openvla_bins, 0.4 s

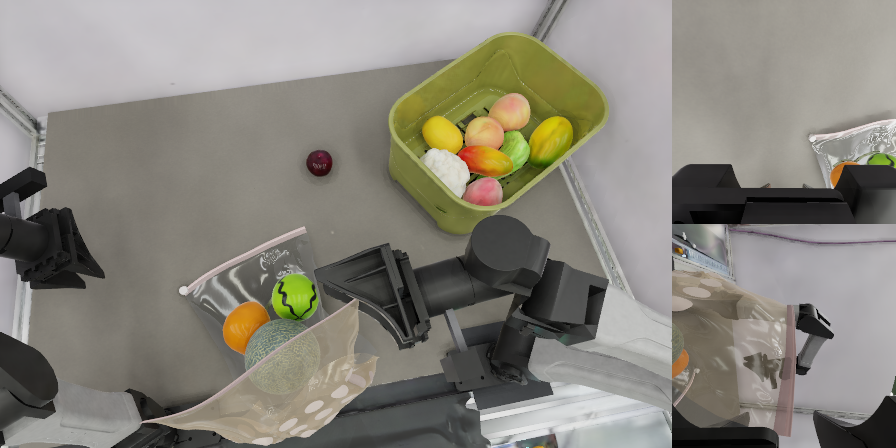R -7 65 504, -96 28 0, -10 -34 -93, 70. L -399 89 701, 29 26 92, 88 -45 -15, 36. Camera 826, 1 -38 -92

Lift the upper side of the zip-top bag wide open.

131 134 122 129 129 128 247 128 128 128 128 128 128 124
